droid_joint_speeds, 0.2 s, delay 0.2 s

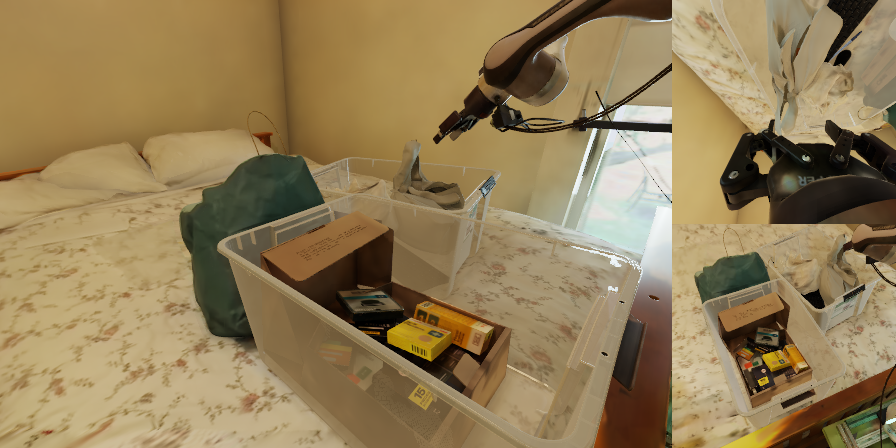R joints 6 4 -12 -125 32 167 -35, 683 -87 261, 64 4 -77, -2 100 3, 88. Camera 168 783 441, 68 -60 -42, -66 -75 -1

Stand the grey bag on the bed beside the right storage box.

[-0.05, 0.07, 0.06, 0.07, 0.12, 0.07, -0.12, 0.00]
